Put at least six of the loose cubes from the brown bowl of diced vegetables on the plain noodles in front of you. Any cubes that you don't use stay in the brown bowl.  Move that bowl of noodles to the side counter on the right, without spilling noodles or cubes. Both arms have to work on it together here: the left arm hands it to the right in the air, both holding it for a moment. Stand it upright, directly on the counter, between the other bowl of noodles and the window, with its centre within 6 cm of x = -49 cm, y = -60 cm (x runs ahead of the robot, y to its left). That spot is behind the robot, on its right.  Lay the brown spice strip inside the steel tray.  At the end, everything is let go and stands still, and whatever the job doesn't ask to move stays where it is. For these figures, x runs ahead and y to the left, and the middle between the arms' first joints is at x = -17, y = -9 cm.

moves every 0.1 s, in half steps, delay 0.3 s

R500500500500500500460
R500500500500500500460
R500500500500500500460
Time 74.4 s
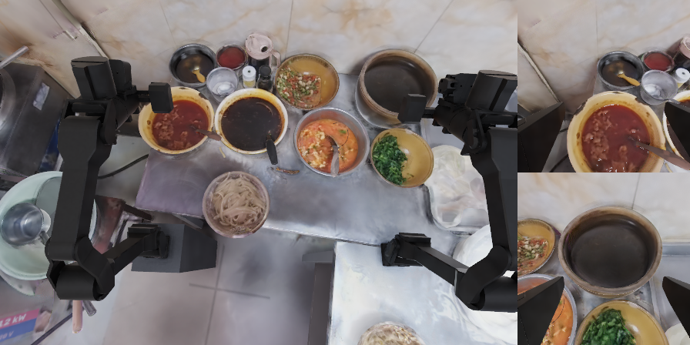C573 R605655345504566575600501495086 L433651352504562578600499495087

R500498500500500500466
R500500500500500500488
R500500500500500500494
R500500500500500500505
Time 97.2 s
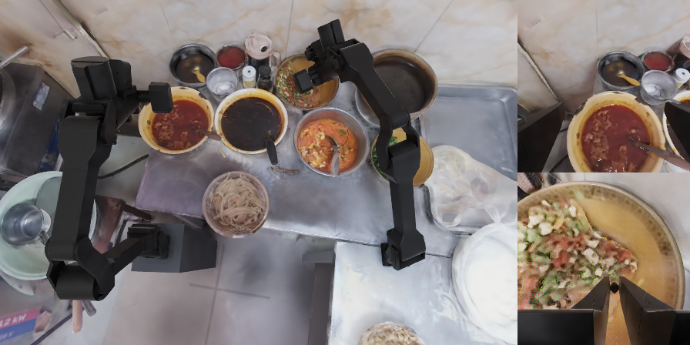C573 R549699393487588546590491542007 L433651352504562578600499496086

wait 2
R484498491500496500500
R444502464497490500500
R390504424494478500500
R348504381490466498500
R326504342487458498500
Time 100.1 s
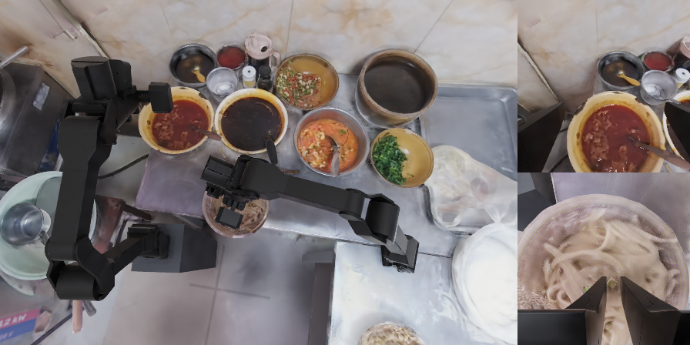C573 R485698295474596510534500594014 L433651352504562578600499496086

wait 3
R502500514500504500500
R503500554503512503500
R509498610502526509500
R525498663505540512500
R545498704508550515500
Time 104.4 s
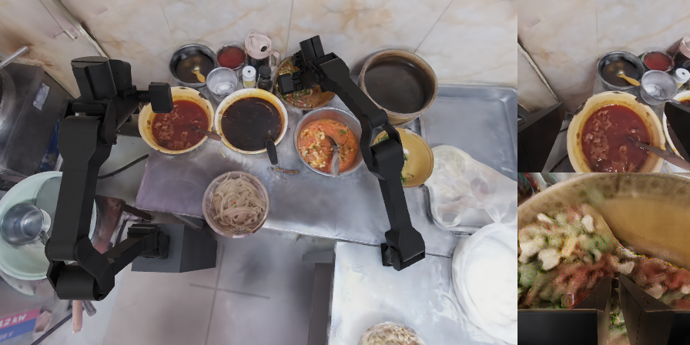C573 R538714399481585549596504529005 L433651352504562578600499496086

R505428482
R500482494
hold
hold
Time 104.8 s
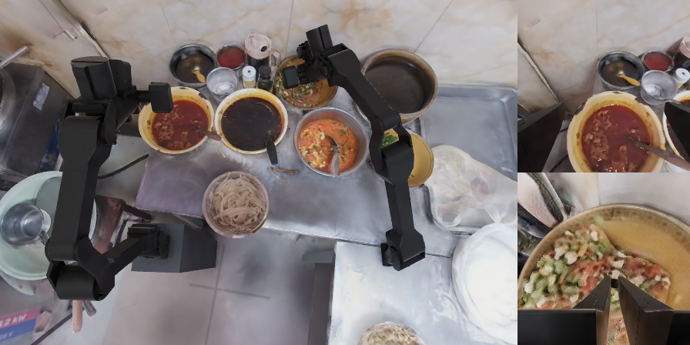C573 R539699395481584552596504529006 L433651352504562578600499496086

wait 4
R486500491499496499500
R447500459497486497500
R396504413493472495500
R357506365489458491500
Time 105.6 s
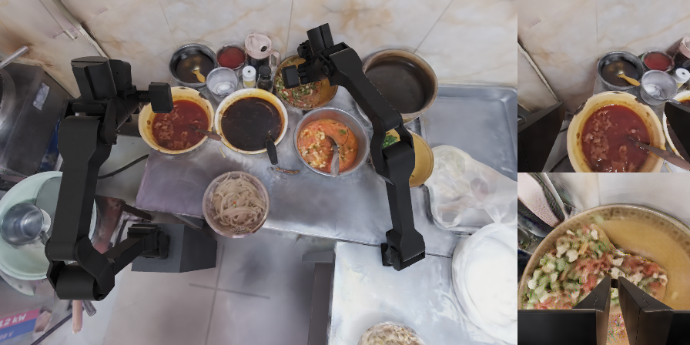C573 R539699395481584551596504529006 L433651352504562578600499496086

R340504324488448489500
R345508290485442486500
R360508266487440485500
R388506254488440484500
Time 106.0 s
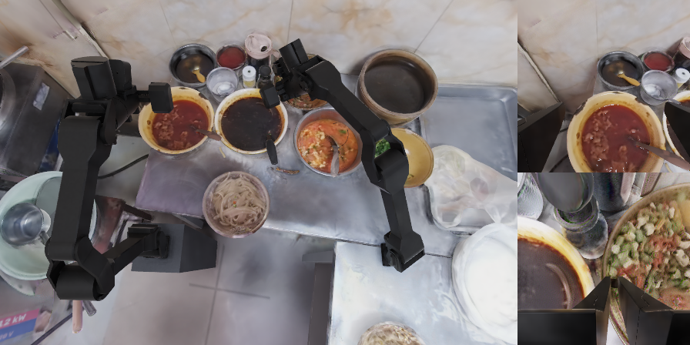C573 R518699375475587542588502548006 L433651352504562578600499496086

R419508256490440482500
R450506276491444484500
R477504312494454487500
R494506358496466490500
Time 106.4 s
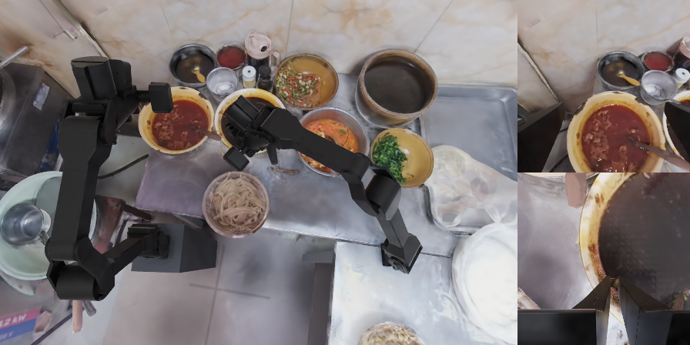C573 R492699328470593522560501580006 L433651352504562578600499496086

R500504416499478493500
R502502469500490497500
R500500494
hold
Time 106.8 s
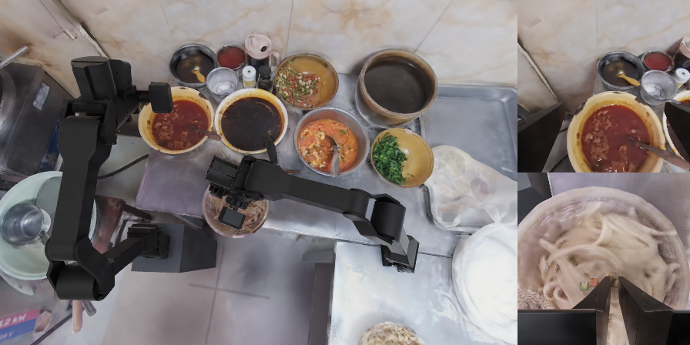C573 R487699293473596509534500594006 L433651352504562578600499496086

hold
hold
hold
hold
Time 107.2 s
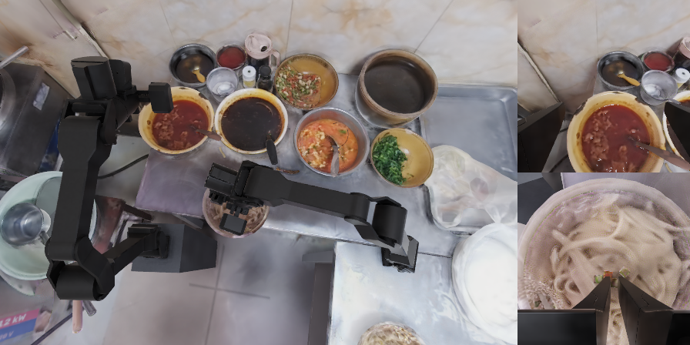C573 R487700291474596509532500595006 L433651352504562578600499496086

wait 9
R501494501500500500514
R500492500500500500509
R500494500
hold
hold
hold
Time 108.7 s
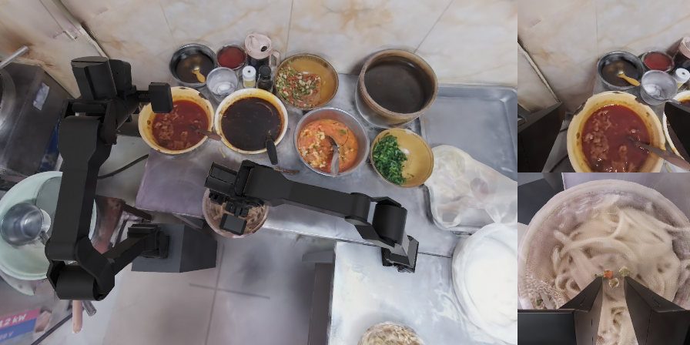C573 R487699291474596509532500595015 L433651352504562578600499496086

hold
hold
hold
hold
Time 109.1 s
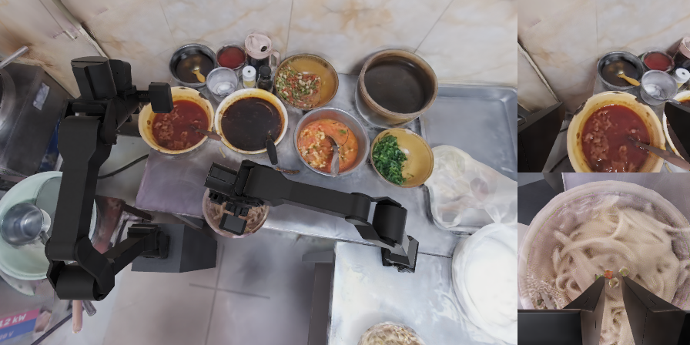C573 R487699291474596509532500595015 L433651352504562578600499496086

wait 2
R500500508499504501500
R498500540496512504500
R498498582492524509500
R503500621491536514500
R516500652489544518500
R531500679489550521500
R551498696489554523500
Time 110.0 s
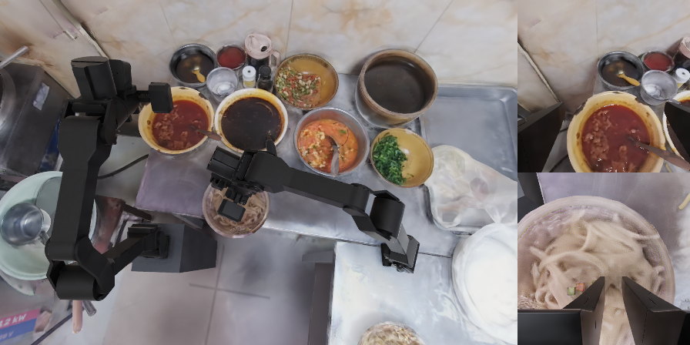C573 R487699302471595509542504590015 L433651352504562578600499496086

R573498705489556526500
R595496705490556528500
R614498693494554527500
R625498676497550524500
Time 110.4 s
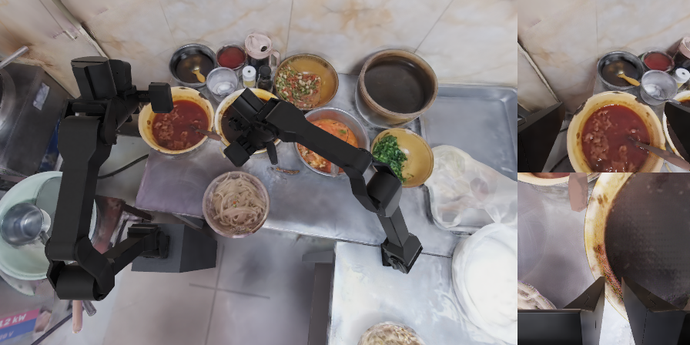C573 R495699338462591515570519569015 L433651352504562578600499496086

R623498647499544523500
R612498617499536520500
R592500584499526514500
R557498549500514508500
